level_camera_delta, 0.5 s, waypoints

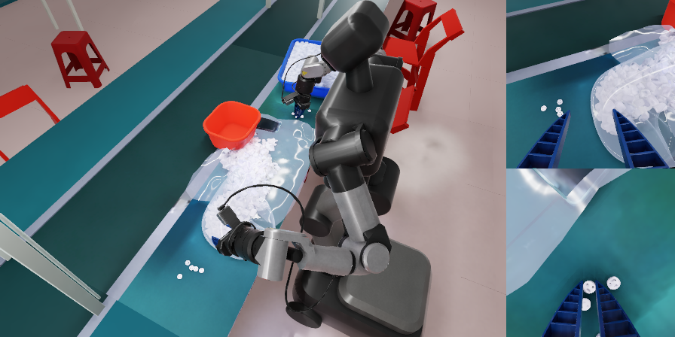R 236 1087 1277, -13 99 -6, -42 0 91, 16. L -102 899 479, -55 63 54, 70 -1 72, 57. Camera 1097, 0 77 64, 100 0 0

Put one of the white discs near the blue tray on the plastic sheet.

R487429465499495501496 L429544491473489470470
